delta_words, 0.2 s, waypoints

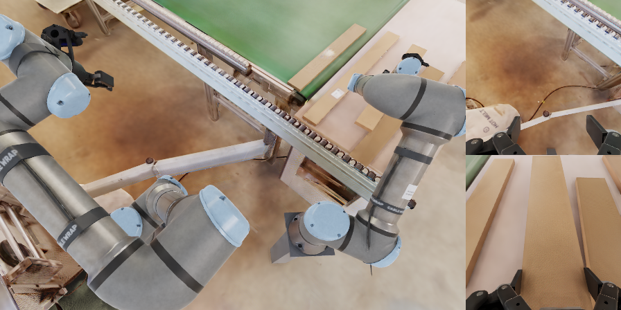R 794 904 893, 41 77 50, 77 0 -64, 82. L -412 539 518, -2 89 46, 100 0 6, 88. Camera 962, -1 88 48, 100 1 0

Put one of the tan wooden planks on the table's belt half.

R left 17 down 16 away 47 cw 3 close 40
